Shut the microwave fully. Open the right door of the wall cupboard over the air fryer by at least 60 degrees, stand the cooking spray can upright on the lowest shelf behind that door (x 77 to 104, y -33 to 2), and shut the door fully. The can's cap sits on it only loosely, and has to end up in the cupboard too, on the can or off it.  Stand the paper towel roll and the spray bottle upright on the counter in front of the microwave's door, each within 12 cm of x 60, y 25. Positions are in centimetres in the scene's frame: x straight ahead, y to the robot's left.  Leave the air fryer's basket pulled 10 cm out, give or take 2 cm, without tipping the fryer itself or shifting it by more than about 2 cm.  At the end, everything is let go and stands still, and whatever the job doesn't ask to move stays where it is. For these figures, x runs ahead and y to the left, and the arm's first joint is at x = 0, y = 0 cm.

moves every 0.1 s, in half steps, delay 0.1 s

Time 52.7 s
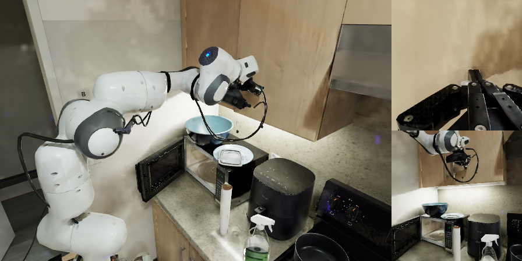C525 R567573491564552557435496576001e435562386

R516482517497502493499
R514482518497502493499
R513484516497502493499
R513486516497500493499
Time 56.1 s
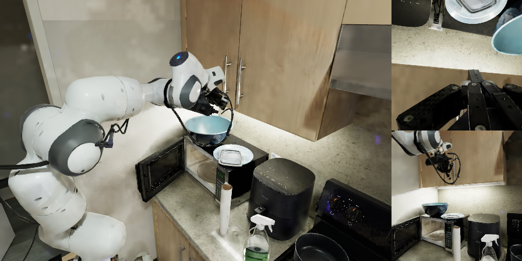C525 R530591495548568555424503564001e426561367

R422538515495492504499
R419538518496492506499
R415542520494492507499
R405546526492490508499
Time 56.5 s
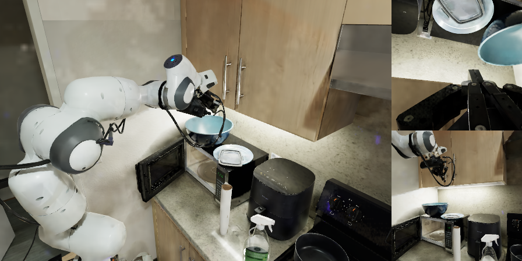C525 R521597500544572554420504560001e426561368

R418538521494492507499
R419538523494492507499
R418542526494492507499
R410548533492492508499
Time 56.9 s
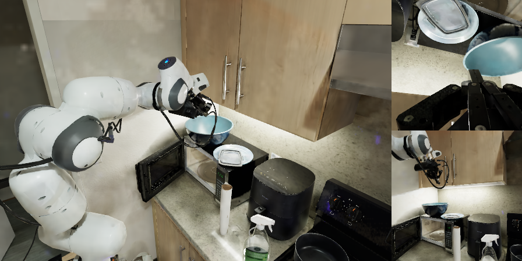C525 R511602504540575553417505556001e425561369

R425540527496494506499
R423542530495494509499
R422544530495492509499
R412548534493492509499
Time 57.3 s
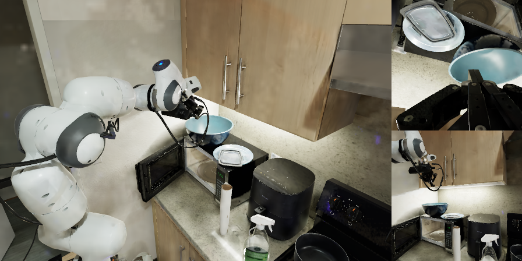C525 R502608510535578551415504552001e425560371

R425540527494492507499
R423540528494492507499
R421542528494492507499
R414546533492492508499
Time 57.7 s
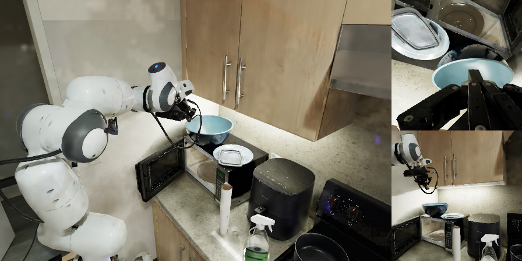C525 R492614515531581550412504547001e425560375

R426538526494494507499
R425538529494494507499
R423538530492492508499
R417540534492492508499
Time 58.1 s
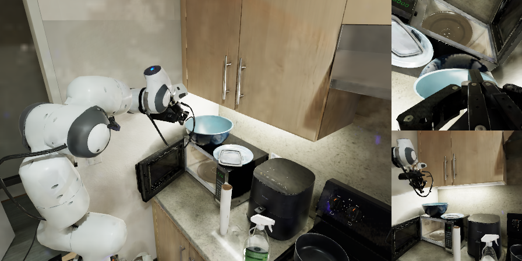C525 R483620520526584548410504543001e424560378

R430530529494494507499
R431530533494492507499
R428532534492492508499
R419538540490490506499
